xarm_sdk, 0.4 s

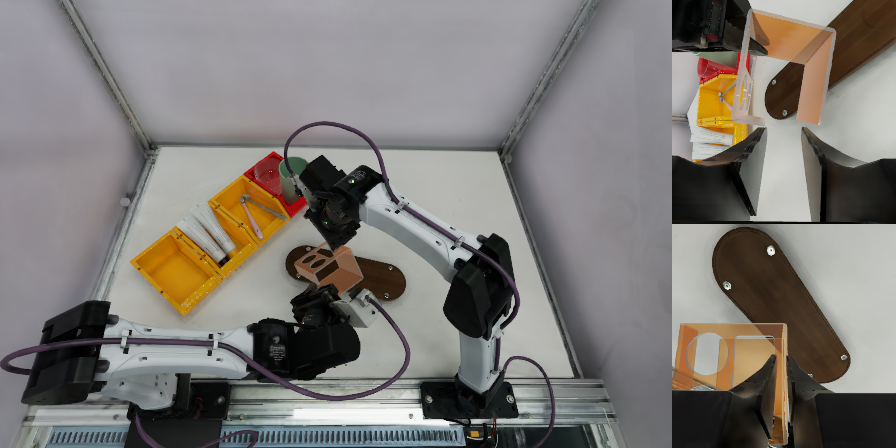R 302 -15 151, 27 20 -94, 64 -77 1, 11. L 178 14 161, 87 -28 -40, -49 -58 -65, 33. Camera -115 3 862, 55 -3 -83, -1 -100 3
right.set_servo_cartesian([302.1, -15.2, 150.7, 179.1, -19.5, 39.9])
right.set_gripper_position(106)
left.set_servo_cartesian([177.7, 13.9, 160.9, -121.6, -40.1, -86.3])
left.set_gripper_position(306)

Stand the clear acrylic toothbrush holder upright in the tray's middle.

right.set_servo_cartesian([309.6, -17.6, 151.9, 181.6, -27.7, 46.1])
right.set_gripper_position(0)
left.set_servo_cartesian([218.8, 78.0, 152.0, -136.2, -50.0, -58.1])
left.set_gripper_position(303)
